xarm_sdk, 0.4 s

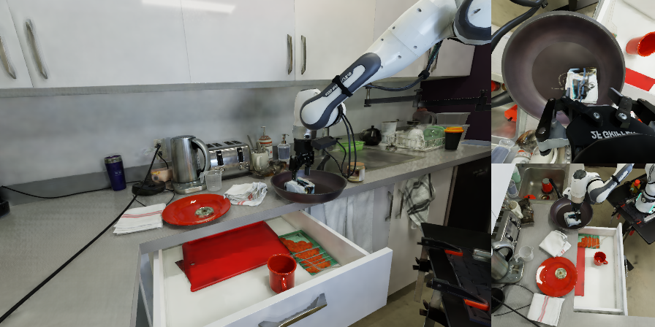R 610 -126 85, 8 0 -100, 27 96 2, 89. Camera 359 699 381, 51 -82 -25, -86 -51 -7
arm.set_servo_cartesian([610.2, -125.6, 85.1, 178.9, 4.2, 164.4])
arm.set_gripper_position(850)

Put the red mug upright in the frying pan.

arm.set_servo_cartesian([593.9, -24.4, 130.3, 180.6, 2.0, 175.6])
arm.set_gripper_position(812)
